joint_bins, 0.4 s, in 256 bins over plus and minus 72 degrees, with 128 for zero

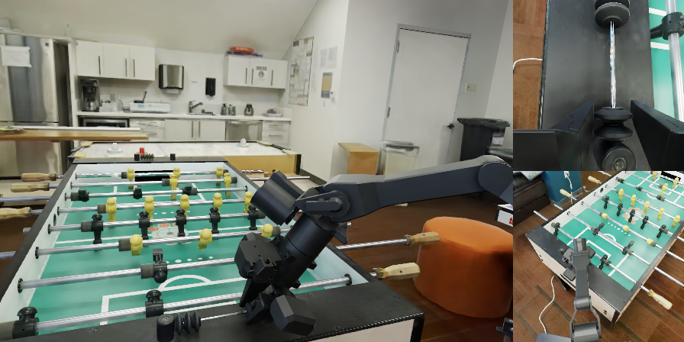R joints 16 133 114 -40 -9 -44, 544 182 140, 44 28 -85, 83 -50 26, 30. Camera 237 582 489, 59 -77 -22, -78 -62 6

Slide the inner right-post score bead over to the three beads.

131 137 140 133 123 131 83
